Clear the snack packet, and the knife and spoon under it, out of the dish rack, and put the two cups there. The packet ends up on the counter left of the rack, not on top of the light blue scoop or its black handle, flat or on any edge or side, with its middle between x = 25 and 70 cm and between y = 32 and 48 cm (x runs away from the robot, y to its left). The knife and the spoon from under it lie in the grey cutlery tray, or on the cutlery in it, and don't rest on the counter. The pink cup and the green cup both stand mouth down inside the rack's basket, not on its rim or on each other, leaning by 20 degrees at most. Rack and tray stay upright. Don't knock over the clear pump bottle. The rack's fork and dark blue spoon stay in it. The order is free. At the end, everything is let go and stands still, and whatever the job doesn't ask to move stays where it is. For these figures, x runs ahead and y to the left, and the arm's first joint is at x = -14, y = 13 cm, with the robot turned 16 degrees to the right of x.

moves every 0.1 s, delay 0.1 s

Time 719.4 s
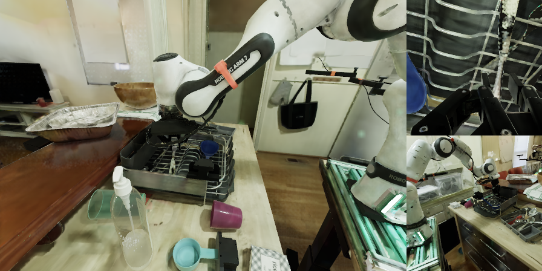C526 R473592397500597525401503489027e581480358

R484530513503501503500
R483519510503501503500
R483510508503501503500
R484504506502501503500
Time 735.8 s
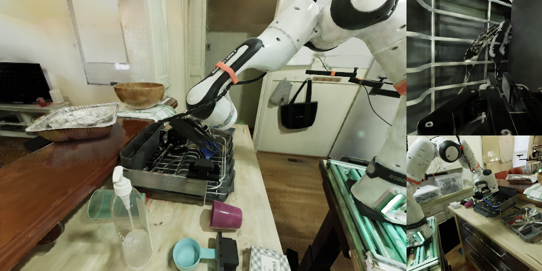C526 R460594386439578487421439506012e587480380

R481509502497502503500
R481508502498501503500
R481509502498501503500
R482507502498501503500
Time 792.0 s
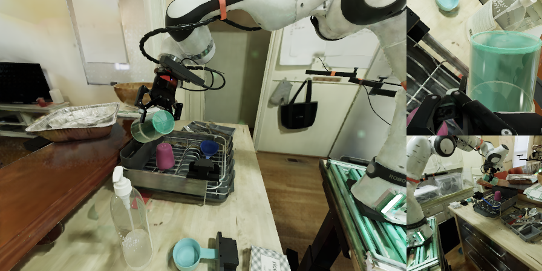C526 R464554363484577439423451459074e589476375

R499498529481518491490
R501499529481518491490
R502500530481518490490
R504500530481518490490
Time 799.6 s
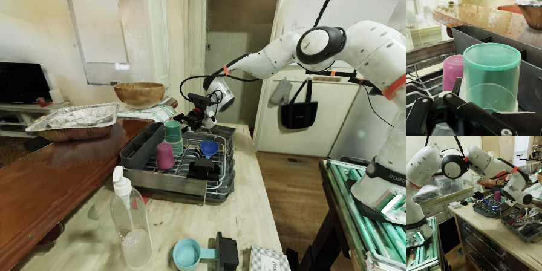C526 R468576417432519429428500569085e596497407

R522462515502498497500
R522454514502498497500
R522449514501498496500
R517465508501498495500
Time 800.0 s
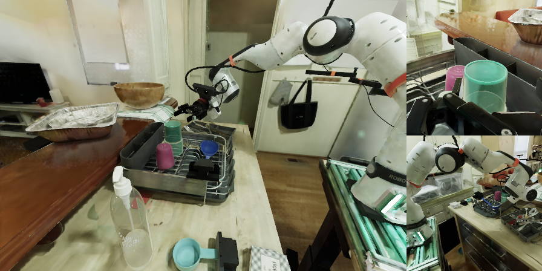C526 R474564423432518429428498569085e601491407

R512482503500499495500
R507498498500499495500
R504507496500498496500
R502509497500499496500
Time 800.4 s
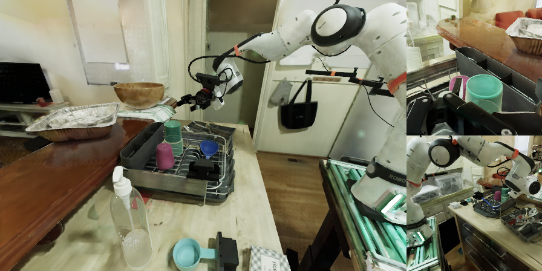C526 R477555425432519429427498569085e604485406

R501507498500499496500
R500505500500499497500
R499503501
R498501501
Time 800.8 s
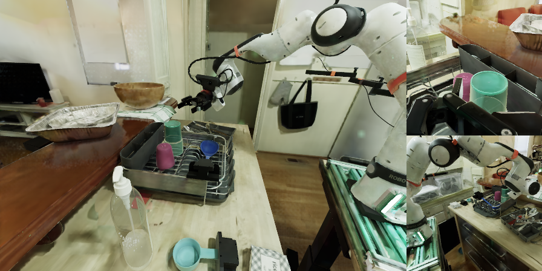C526 R478557424433520428427500568085e604484406

R497500501
R497499501
R497499502
R497499502
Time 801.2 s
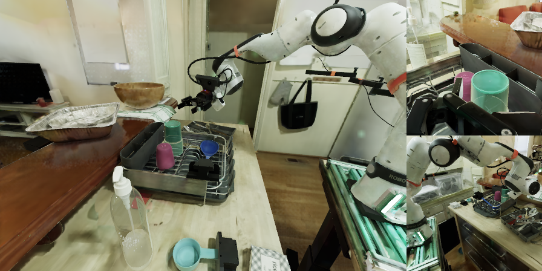C526 R478557424434521428427501568085e604485405

R498500502
R499501501
R499502501
R499502501
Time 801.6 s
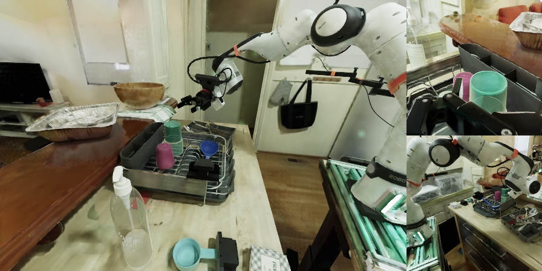C526 R477557424434521428427500568085e604485405

hold
hold
hold
hold
hold
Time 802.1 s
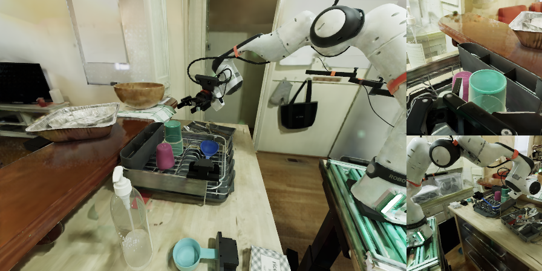C526 R477557424434521428427500568085e603485406

hold
hold
hold
hold
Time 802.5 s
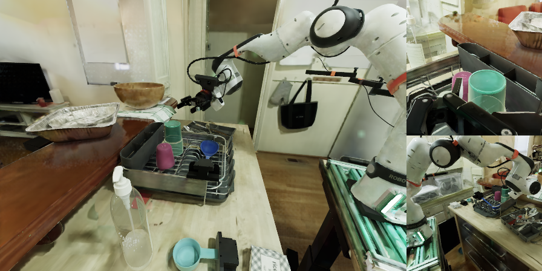C526 R477557424434521428427500568085e603485406

hold
hold
hold
hold
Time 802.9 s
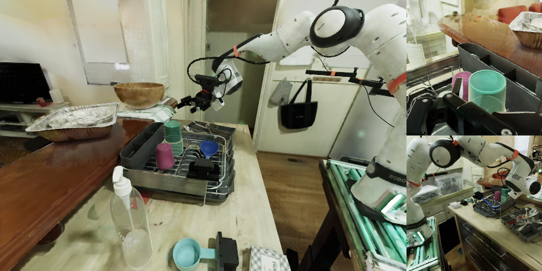C526 R477557424434521428427500568085e603485406

done
